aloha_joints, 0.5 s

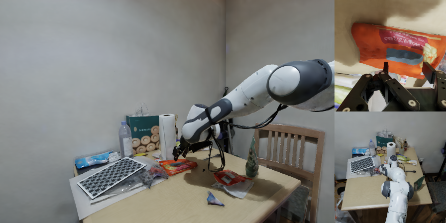R joints -18 61 16 -70 -11 156 -8, 852 -87 71, 45 6 -89, -9 100 2, 65. Camera 170 464 474, 81 -57 -15, -58 -81 -5
[-0.319, 1.062, 0.286, -1.223, -0.188, 2.715, -0.142, 0.73]

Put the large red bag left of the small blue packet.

[-0.312, 1.078, 0.276, -1.198, -0.207, 2.712, -0.131, 0.73]
